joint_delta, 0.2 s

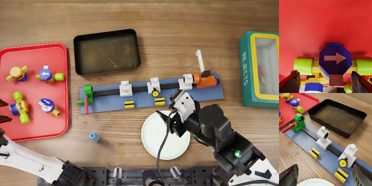R joints 39 42 30 -16 -6 -2, 211 -49 212, 61 64 -47, 72 -69 0, 64. L joints 59 127 98 -78 20 -50, 229 525 66, 16 -41 -90, 91 41 -2, 59. Camera 24 35 906, 31 0 -95, -1 -100 0

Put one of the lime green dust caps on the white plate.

R500500500500500500501 L484503468540505490499
